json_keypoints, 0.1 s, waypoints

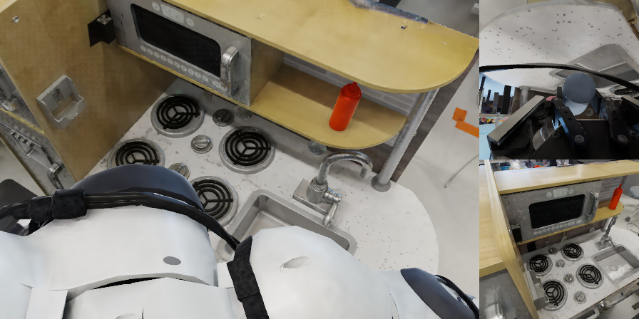R 528 -358 86, 55 53 -64, -69 72 0, 43. Camera 215 -306 897, 44 30 -84, 56 -83 0
{"arm": {"points": [462.1, -422.2, 163.5, 549.7, -380.8, 86.2, 506.2, -335.7, 86.5]}}

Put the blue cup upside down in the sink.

{"arm": {"points": [464.1, -409.1, 162.7, 538.3, -353.2, 85.8, 522.7, -337.0, 85.9]}}
